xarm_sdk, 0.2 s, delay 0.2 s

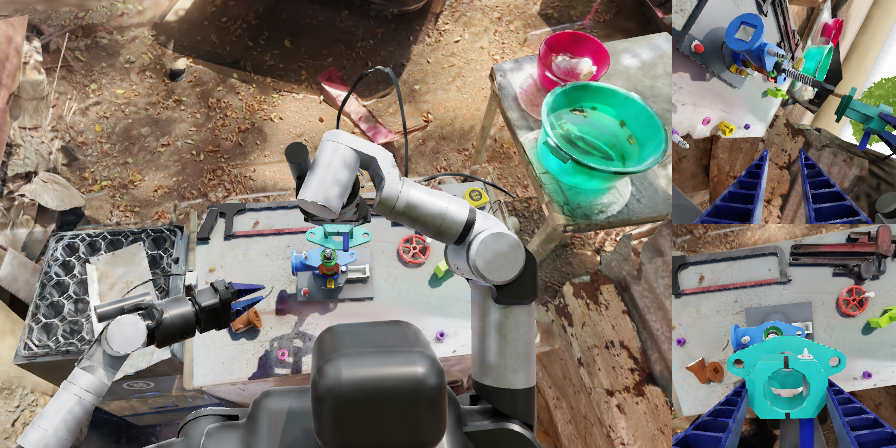R 426 -1 378, 25 -3 -97, -9 -100 1, 64. L 315 181 285, 42 -79 -45, 48 -23 85, 30. Camera 18 17 1204, 44 -1 -90, -6 -100 -2
right.set_servo_cartesian([426.1, -0.5, 378.4, 179.6, -14.7, -4.9])
right.set_gripper_position(525)
left.set_servo_cartesian([315.4, 180.8, 284.9, 117.7, 16.4, 36.3])
left.set_gripper_position(247)

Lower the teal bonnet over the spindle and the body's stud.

right.set_servo_cartesian([435.3, 15.8, 378.3, 179.7, -15.3, -2.6])
right.set_gripper_position(410)
left.set_gripper_position(255)
